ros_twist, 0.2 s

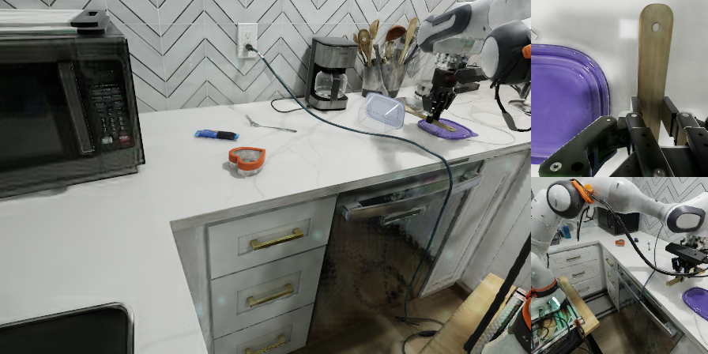R 521 -515 71, -3 0 -100, 22 97 -1, 25. Camera 65 593 466, 65 -55 -53, -62 -78 5

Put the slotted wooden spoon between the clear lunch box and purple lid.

twist: {linear: {x: 0.000, y: 0.000, z: -0.084}, angular: {x: -0.01, y: -0.01, z: -0.03}}
gripper: {position: 0.000}
